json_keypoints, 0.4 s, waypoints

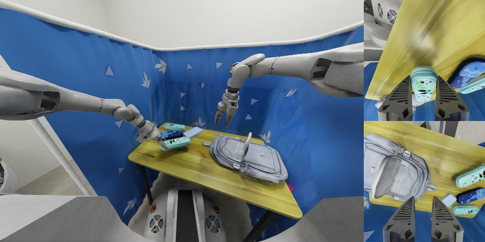R 370 -246 237, 22 1 -98, 12 99 3, 60. L 341 134 80, 20 -53 -82, 94 34 1, 83. Base. Camera -240 23 576, 89 0 -46, 0 -100 0
{"right": {"points": [343.7, -246.9, 354.3, 364.6, -285.9, 235.7, 374.6, -206.4, 238.5]}, "left": {"points": [316.2, 197.7, 178.4, 389.1, 151.7, 80.3, 292.2, 116.4, 79.0]}, "base": [0.0, 0.0, 0.000]}

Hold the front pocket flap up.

{"right": {"points": [343.8, -247.1, 354.2, 364.7, -286.1, 235.7, 374.7, -206.7, 238.4]}, "left": {"points": [316.5, 197.5, 185.7, 378.6, 147.5, 87.7, 303.9, 120.0, 86.6]}, "base": [-0.1, -0.1, 0.000]}
